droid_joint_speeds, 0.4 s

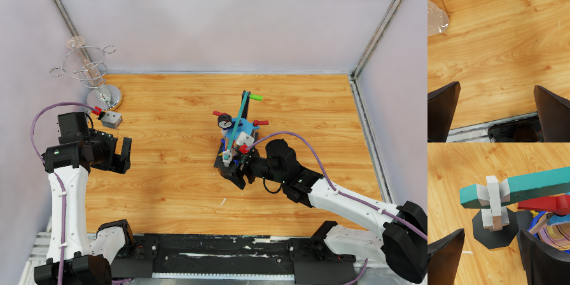R joints 44 64 32 11 -19 -9, 218 -25 158, 40 84 -36, 90 -43 0, 65. L joints 14 56 61 -62 16 25, 216 324 201, 56 -14 -82, -25 -97 0, 82. Camera -163 7 962, 50 3 -86, 2 -100 -2

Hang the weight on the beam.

[-0.27, -0.70, 0.05, -0.91, 0.14, 0.03, 0.30, 0.00, 0.00, 0.00, 0.00, 0.00, 0.00, 0.11]
